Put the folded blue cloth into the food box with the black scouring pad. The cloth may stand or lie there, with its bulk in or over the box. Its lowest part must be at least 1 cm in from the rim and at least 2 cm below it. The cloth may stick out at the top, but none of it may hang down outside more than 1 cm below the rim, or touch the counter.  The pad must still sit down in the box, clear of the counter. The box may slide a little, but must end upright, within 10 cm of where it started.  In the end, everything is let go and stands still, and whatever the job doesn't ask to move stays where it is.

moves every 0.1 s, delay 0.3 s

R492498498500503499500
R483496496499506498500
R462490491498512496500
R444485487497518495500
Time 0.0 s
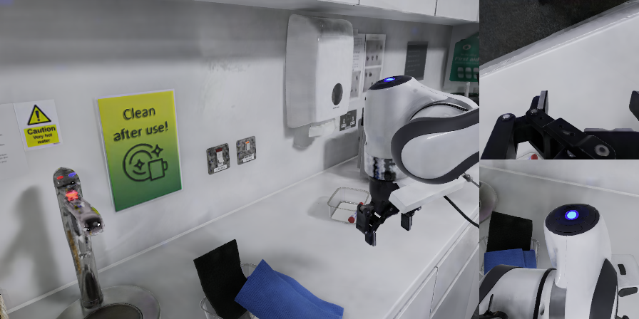C518 R577601406516598514407520468088e644500313

R427482485496523493500
R416483484495527492500
R410487484494529492500
R407491486494530491500
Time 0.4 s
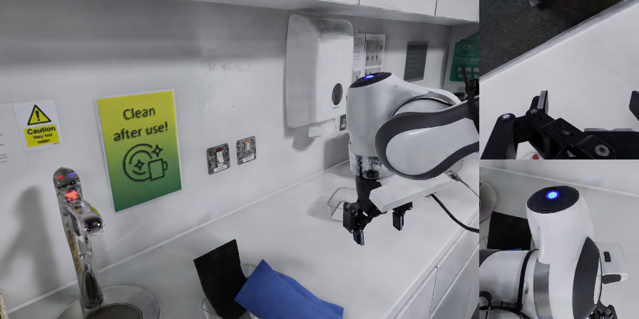C518 R566598402522597512405523481088e638500319

R407497488494530491500
R407500489494530490500
R408504490495530490500
R409506490495530490500
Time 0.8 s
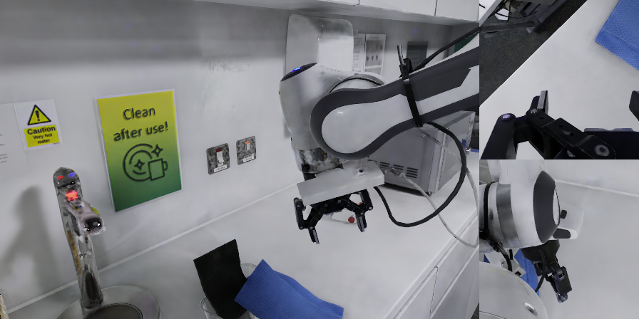C518 R542594394529596500405529507088e623503336

R418507492496527491500
R428506494496524491500
R445504499498518493500
R458502501499514495500
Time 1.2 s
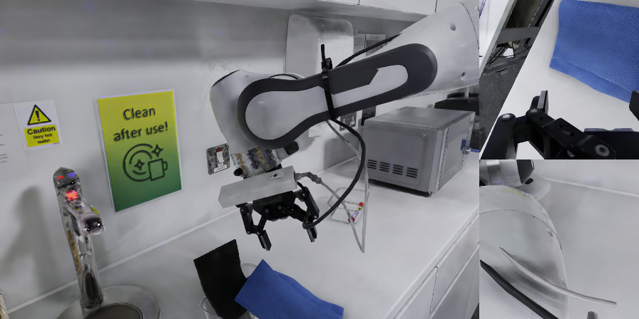C518 R517595389535593486413537532088e604515353

R474499504500509497500
R485496504500506498500
R493494505501503498500
R497493504
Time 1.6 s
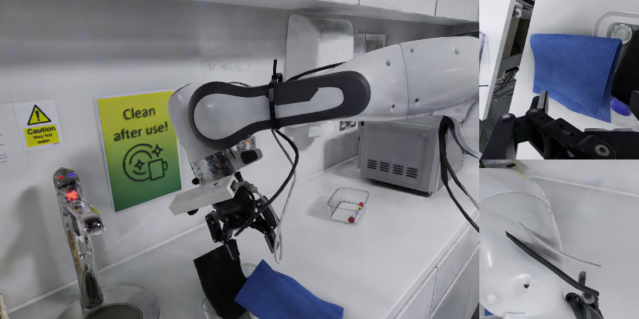C518 R504598387537590479420543542088e590528360

R499494503
R500496502
R500498501
hold
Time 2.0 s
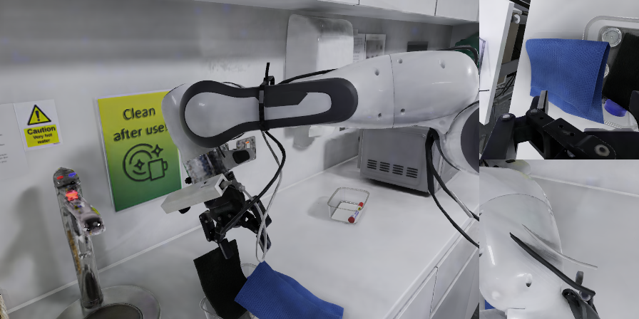C518 R502597387537590477421543544088e586533361

hold
hold
hold
hold
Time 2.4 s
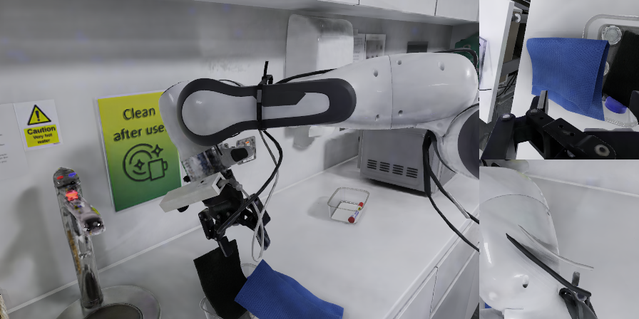C518 R501596388538590478422544545088e585534360

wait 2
R503508496499498499500
R505516492498496498500
R509529488498495498500
R513540485498493498500
R515543486499494499500
R518539488499495500500
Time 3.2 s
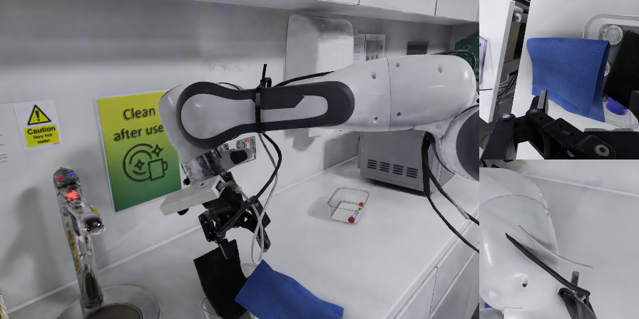C518 R502598387539589478423545545088e585535360

R519530492500496501500
R520522495500497501500
R518511497500497502500
R514503497500497502500
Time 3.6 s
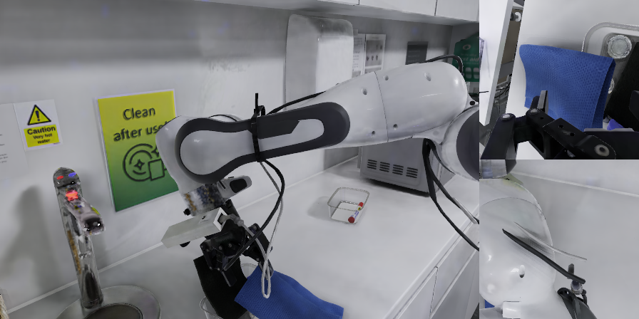C518 R503611383543588478423548542088e585534360

R511499498500497502500
R509497498500497503500
R508498498499497503500
R507499498499497503500
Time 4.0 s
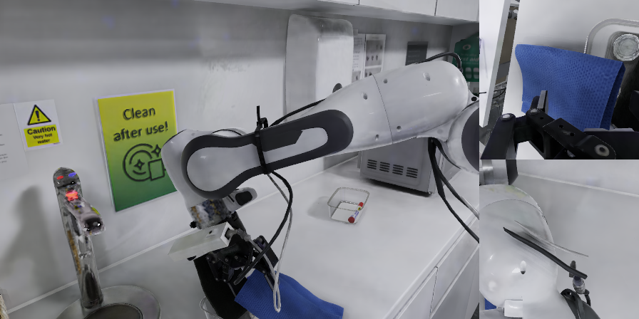C518 R506616383544587478423549542088e587532360

R508499497
R508502495
R507504493
R504506493
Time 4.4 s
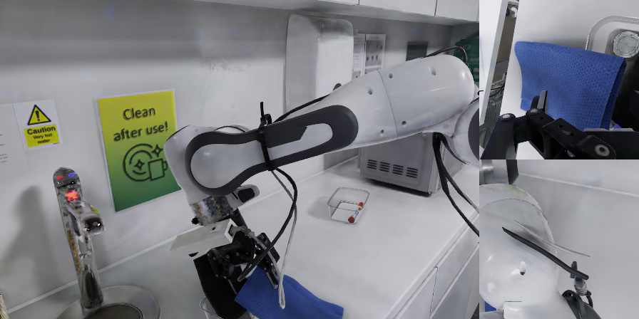C518 R506614384541589480421546541088e588530360

R501505495
R499503498
R498500500
R497499501
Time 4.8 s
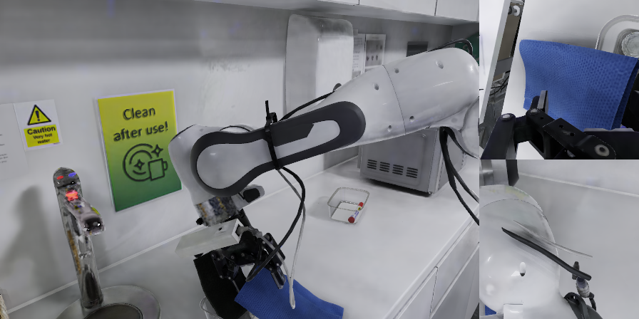C518 R508615382542589480421547539088e590528359

R497499501
R497499501
R497499501
R497499501
R497499501
R498500501
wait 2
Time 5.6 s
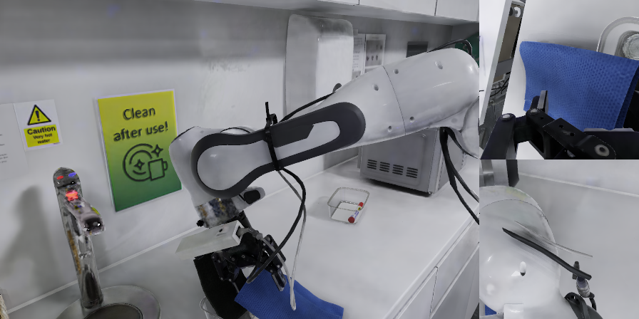C518 R508615382542588479421547539088e590528360

hold
hold
R500500500500501499460
R500498499500500499460
R500495499500500499460
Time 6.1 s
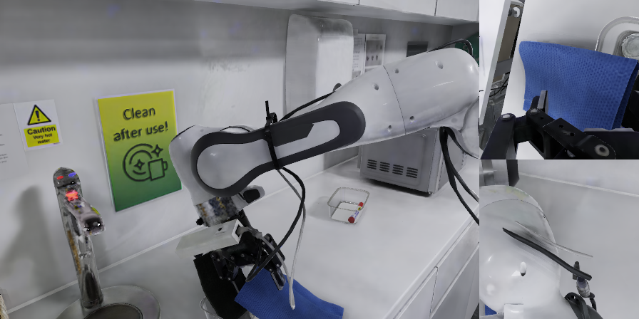C518 R508615382541589479421546539088e590528360

R501493499500500499460
R501492499500500499460
R501491499500500499460
R501490498500500499460
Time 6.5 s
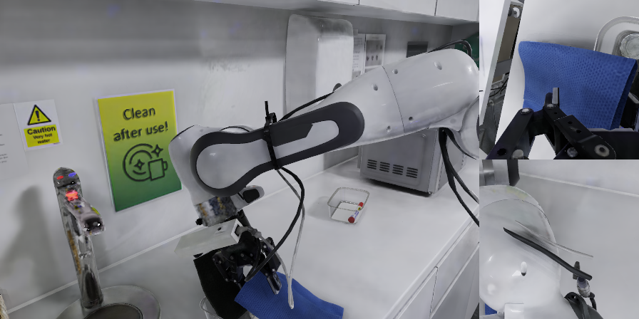C518 R508614383541589479421546539054e590528360

R501490498500500499466
R502489498500500499476
R502488498500500499486
R502486498501500499494
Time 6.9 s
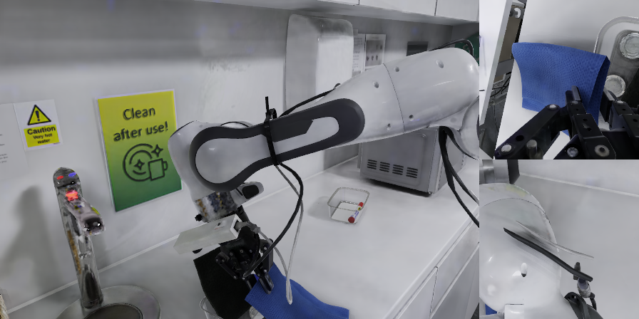C518 R507613383541589479421546539020e590528360

R502484498501500499494
R501476498502501500495
R501468499502502502495
R500452500504504504495
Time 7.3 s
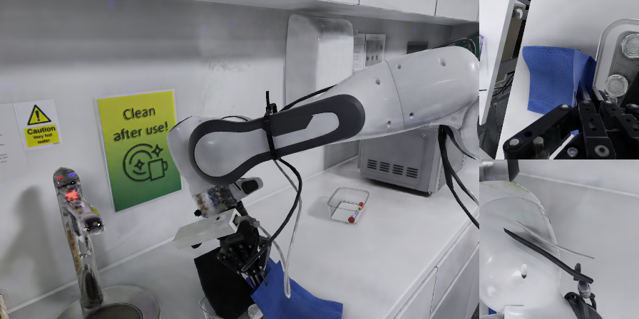C518 R507610383541589478421547539006e590528360

R501439500505506506495
R500429501507507507495
R499425502507509508495
R489432506509510510495
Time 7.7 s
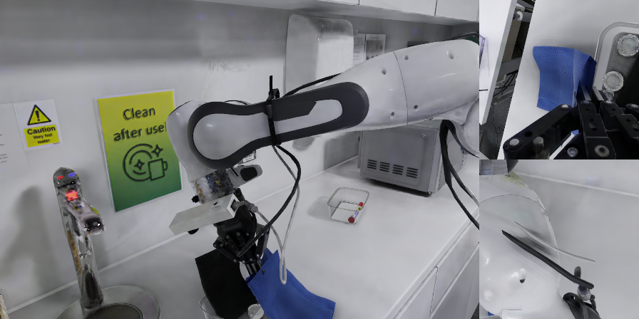C518 R505602383538590479420544541006e591527358

R479441511510512512495
R472461514511512512495
R465477515510511511495
R469491514509509509495
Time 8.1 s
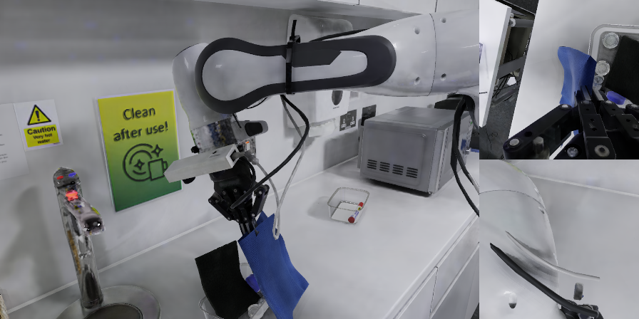C518 R501579385525595484418530550006e595522355

R473498513508507506495
R482502511506505503495
R489502509505504501495
R493502507504504500495
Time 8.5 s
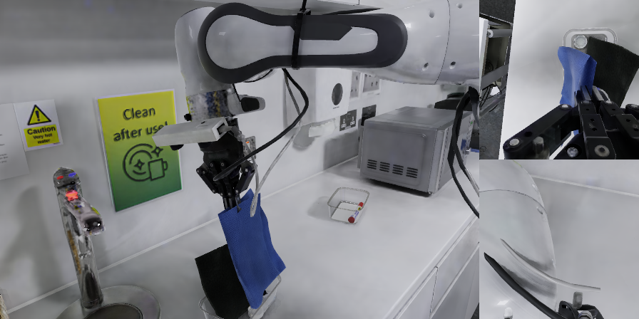C518 R494572387514598488420519557006e595521354

R495501506504503500495
R496501506504503500495
R497500505504503500495
R498501504504502500495
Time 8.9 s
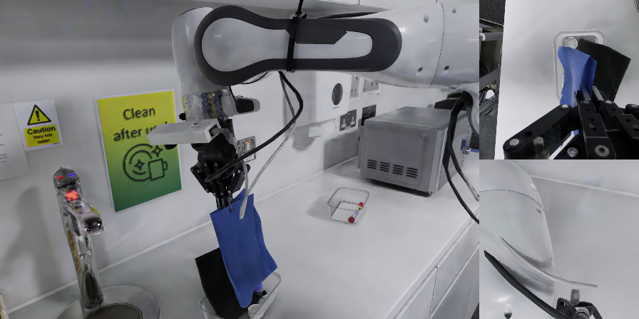C518 R491573388512599489420516558006e593523355

R498501502
hold
hold
hold
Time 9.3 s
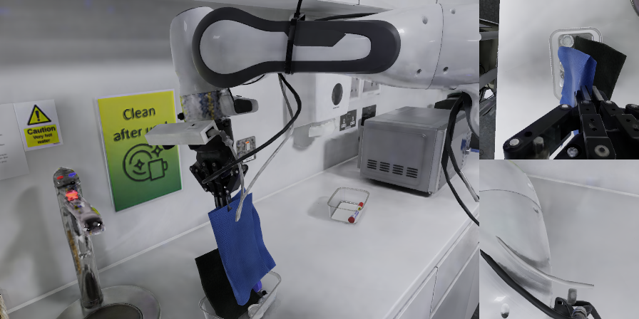C518 R490573390512599492422514561006e592523354

hold
hold
hold
hold
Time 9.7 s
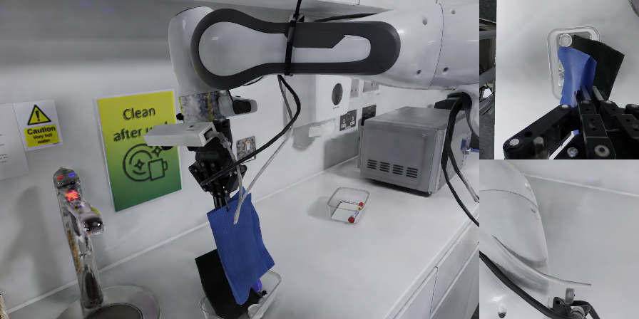C518 R490573390512599493422514561006e592523354

hold
hold
hold
hold
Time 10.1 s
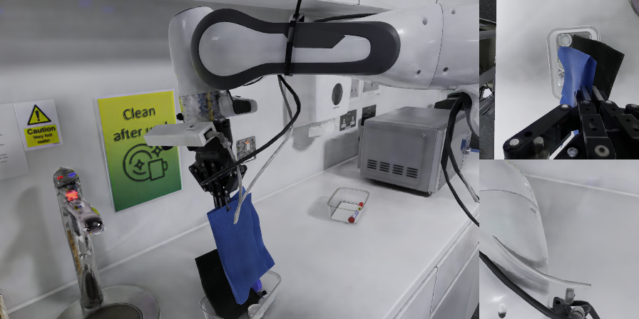C518 R490573390512599493422514561006e592523354

hold
R501505498496498502495
R500510496493495503495
R500518495492495501495
R502524496491496499495
R500526496492497497495
R497526496492497497495
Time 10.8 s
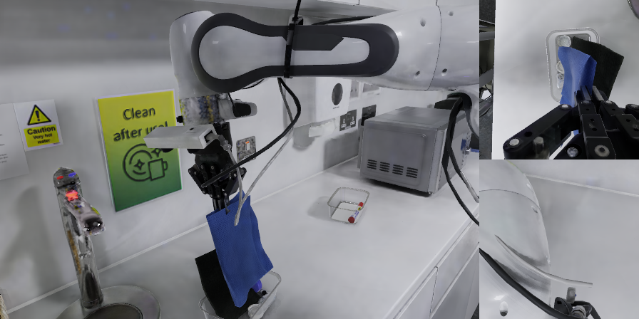C518 R490575390511599490421515559006e592523355

R496522497493498497495
R495517497494498497495
R495508497495498498495
R496501496495498499495
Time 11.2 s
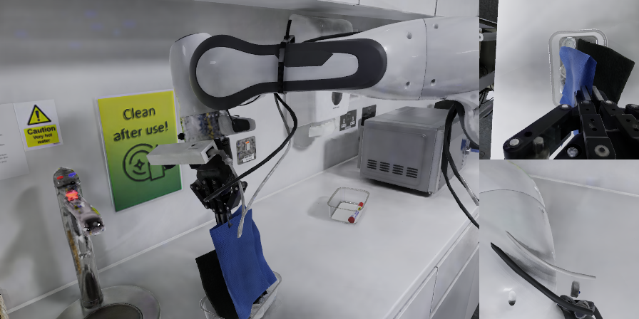C518 R490583390515598486421520558006e591525356

R498498496496498499495
R498497496497498500495
R498496496497498500495
R498496496497498500495
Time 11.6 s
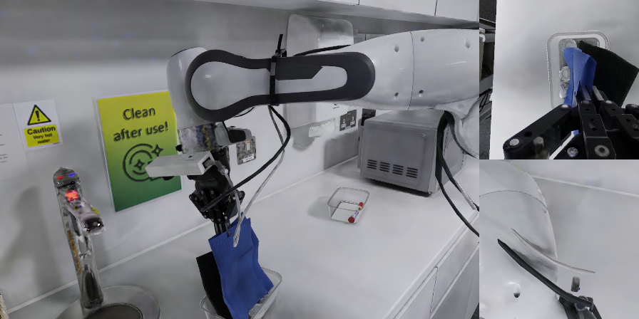C518 R490587390516597484422523558006e589528358

R498497496497498500495
R498498497
R498500499
hold
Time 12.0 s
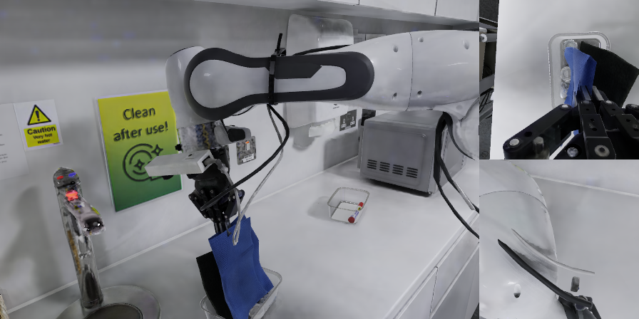C518 R490586390517597483421523557006e589528358

hold
hold
hold
hold
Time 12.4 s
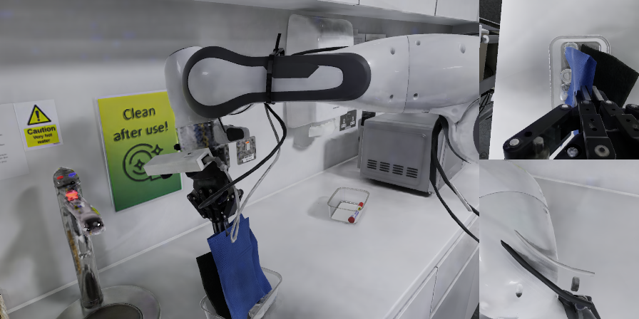C518 R489586389517597482420524555006e588530358

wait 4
R502499500500500500540
R502499500500500500540
R502499500500500500540
R502498500500500500540
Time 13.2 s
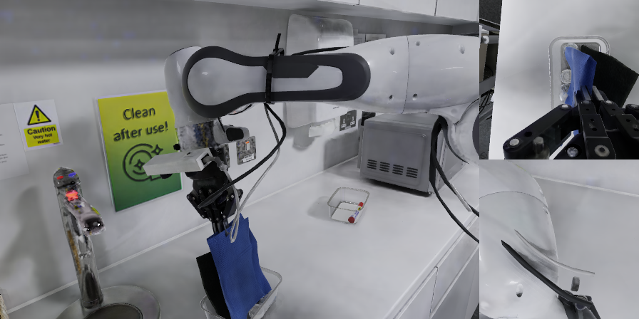C518 R489586389517597482420524555008e587530358

R502498500500500500540
R501498500500500500540
R505492498500500500540
R509485495500500500533
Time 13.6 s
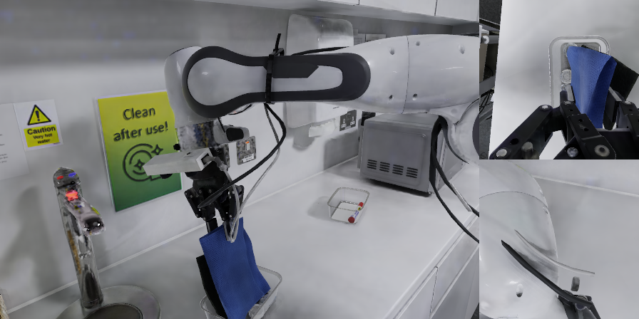C518 R489586389517597482420524555041e588530358

R515475492500500500524
R520468489501500500514
R520471489501500499505
R519477490
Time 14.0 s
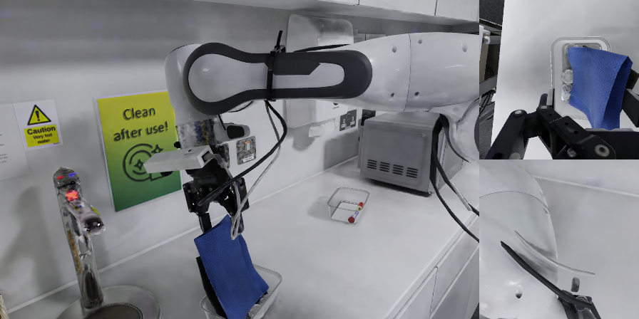C518 R489584388517597481420524555078e588529358

R514488493
R509498496
R506503499
R505505499
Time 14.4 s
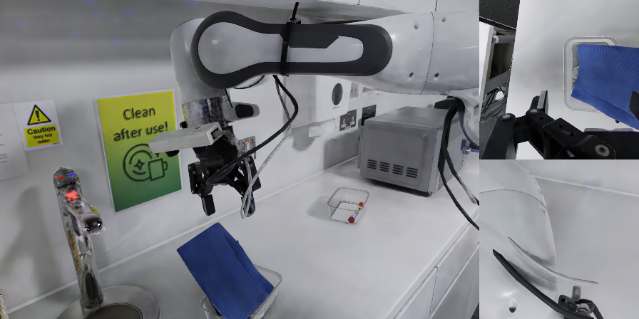C518 R493575386516597482420524555088e591525356

R504504500
R503502500
hold
hold
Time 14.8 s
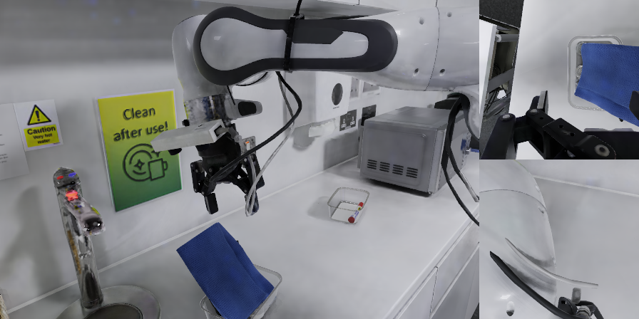C518 R495574385517597482420525555088e593523355

hold
hold
R498501500
R498501500
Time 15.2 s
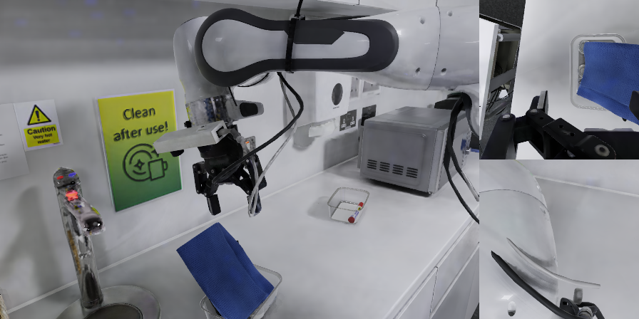C518 R496575385518597482420525555088e593523355

hold
hold
hold
hold
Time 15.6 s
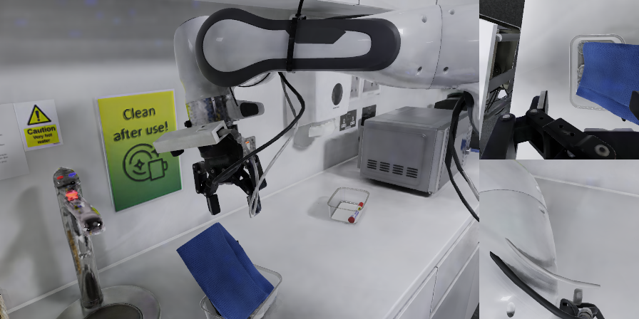C518 R496575385517597482420525555088e594522355

hold
hold
hold
hold
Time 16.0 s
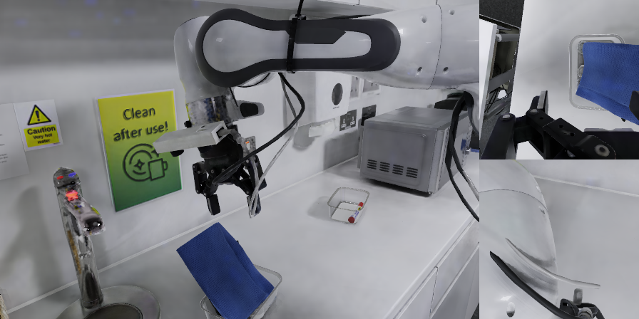C518 R496575385517597482420524555088e594522355

hold
hold
hold
hold
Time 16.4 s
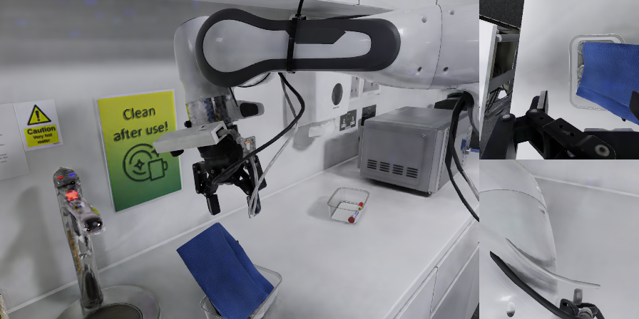C518 R496575385517597482420524555088e594522355

hold
hold
hold
hold
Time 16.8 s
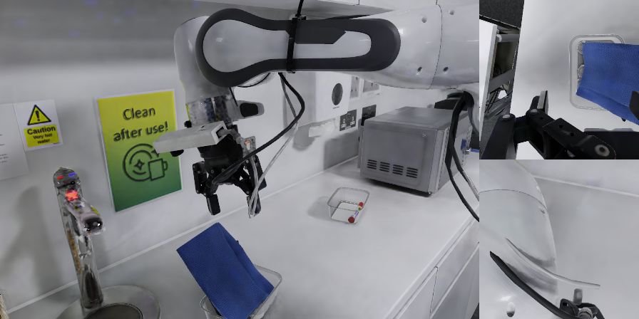C518 R496575385517597482420524555088e594522355

done
